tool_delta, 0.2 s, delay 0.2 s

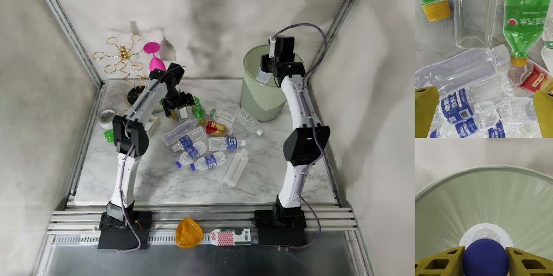R 264 653 745, 2 55 83, 100 -5 2, 31. L -105 832 618, 24 96 11, 92 -27 30, 82. Camera 965, 1 87 50, 100 -1 0

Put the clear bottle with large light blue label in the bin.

R465510566504483503493 L510491505514516511501
